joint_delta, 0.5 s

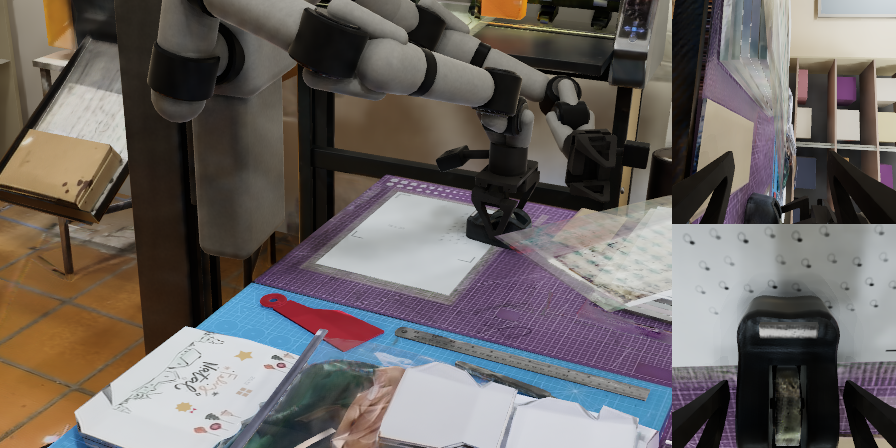R joints -79 21 -83 -86 -17 -23 -66, 458 29 29, 0 1 -100, 14 99 1, 72. L joints -37 45 -35 -61 117 58 -36, 588 186 56, 48 -87 -8, 4 -7 100, 59. Torso joints 529. Base. Camera 745 -1469 738, -32 85 -43, 94 35 0

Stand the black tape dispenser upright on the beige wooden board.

R500496500504500500500442 L500500500500500500500499 B500500500
